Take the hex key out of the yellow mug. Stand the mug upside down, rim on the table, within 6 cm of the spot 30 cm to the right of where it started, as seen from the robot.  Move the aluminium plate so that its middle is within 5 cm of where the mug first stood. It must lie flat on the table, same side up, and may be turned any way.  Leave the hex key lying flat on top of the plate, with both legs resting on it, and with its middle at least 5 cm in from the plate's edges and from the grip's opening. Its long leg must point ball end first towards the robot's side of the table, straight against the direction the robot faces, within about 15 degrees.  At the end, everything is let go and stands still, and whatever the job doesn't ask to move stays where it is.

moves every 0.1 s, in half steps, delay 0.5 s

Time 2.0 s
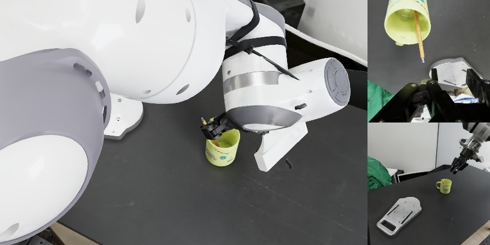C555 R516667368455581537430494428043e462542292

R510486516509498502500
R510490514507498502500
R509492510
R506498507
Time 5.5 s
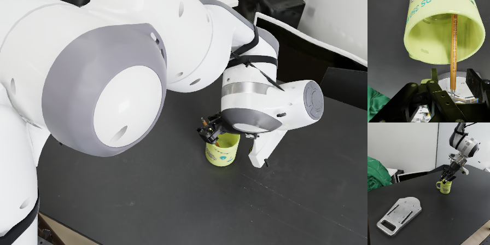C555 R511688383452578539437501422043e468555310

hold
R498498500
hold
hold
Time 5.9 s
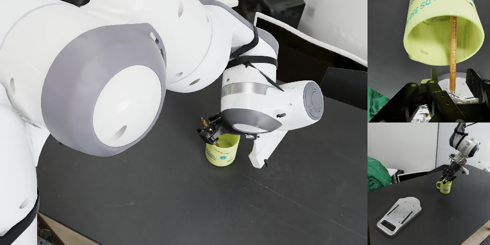C555 R512688383452579539437500423043e468555310

hold
R500496500500500500460
R500496500500500500460
R498496500500500500460
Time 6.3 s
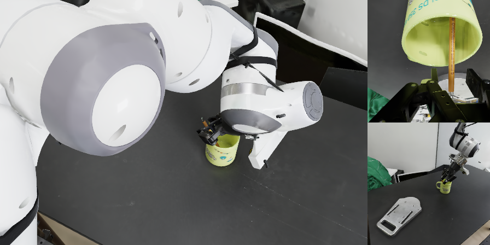C555 R511688382452579539437500422043e468555310

R498494500500500500469
R498494500500500500479
R500494500500500500488
R496478501500500500491
R491462504500500500491
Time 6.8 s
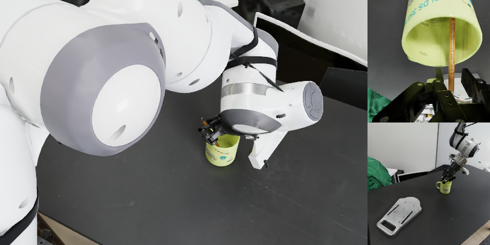C555 R512688382452579539437500422021e468555310

R482424511498500500491
R474394512
R464374515
R456366515498498499492
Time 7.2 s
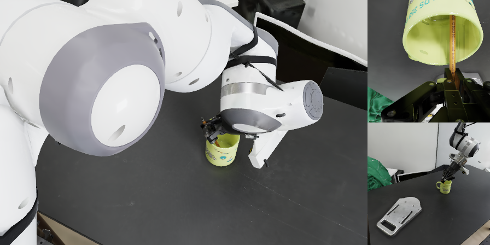C555 R512687383452579539437501422008e467554309

R428398516497488486492
R403434515496478474492
R370474523496468458492
R346500533495460446492
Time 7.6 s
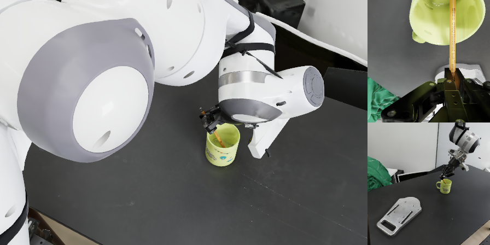C555 R510676386453579540437502422008e464550304

R334526536494454440492
R336542538494452440492
R348564535492452442492
R362580535491454445492
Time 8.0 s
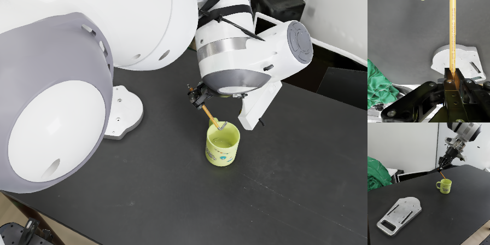C555 R499662391459584536446509417008e456542296

R373592537487454448492
R379602544486454450492
R381612552484456450492
R381616560482456453492
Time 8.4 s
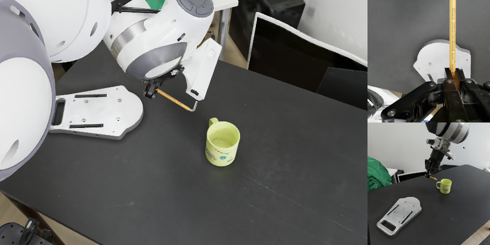C555 R472667397478594525474519405008e446539293

R391616568483458455492
R402616571483462457492
R441612562486474466492
R473608550489486474492
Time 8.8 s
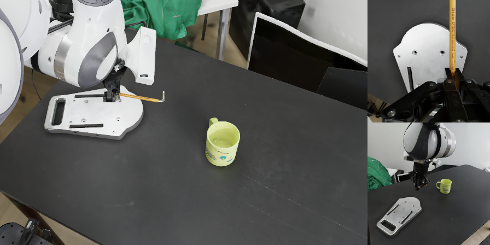C555 R449679400498599516504516401008e436543300

R504586540494494483492
R520566532495500487492
R522550530498502490492
R517540527499502494492
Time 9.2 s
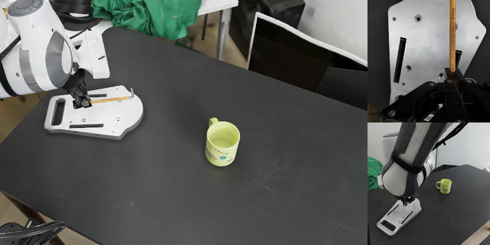C555 R429694405514599510528505404008e425552310

R512532524
R510526522
R509520520
R509518520
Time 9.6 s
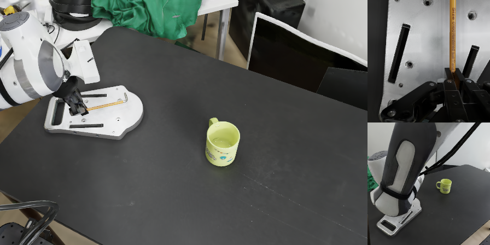C555 R429704407519598507532501405008e419559317

R509518518
R508518517
R504514509
R499510504
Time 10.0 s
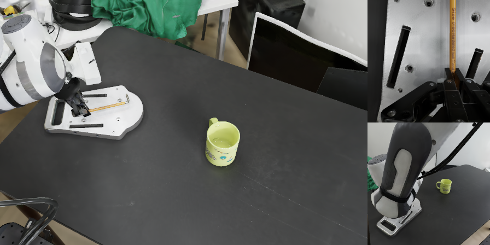C555 R429705407520598507532500405008e418562319

R496502501
R496498499
R497494497
R499494496
